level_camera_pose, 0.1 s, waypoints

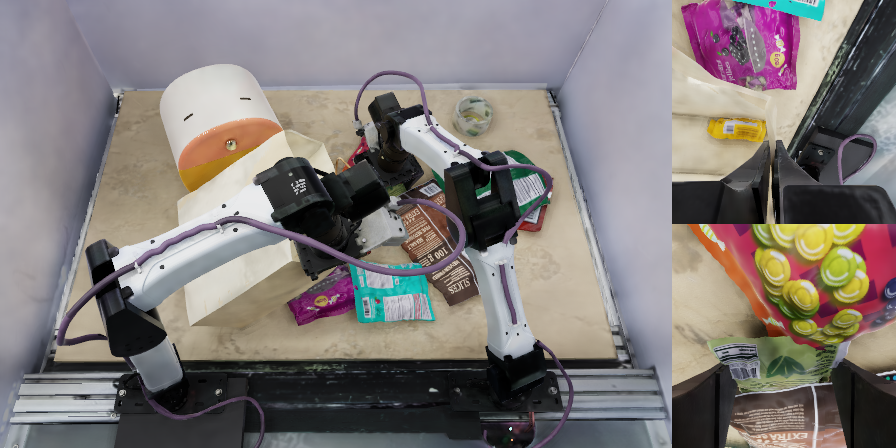R 120 956 615, -10 98 17, 87 0 48, 71. L -29 731 326, 18 98 13, 33 6 -94, 2. Camera 972, 0 87 48, 100 0 0
R530739404490598517587500548071 L493683331518598513533506406002

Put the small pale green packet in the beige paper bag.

R530738404491598518588500548069 L493683332518598513533507406000
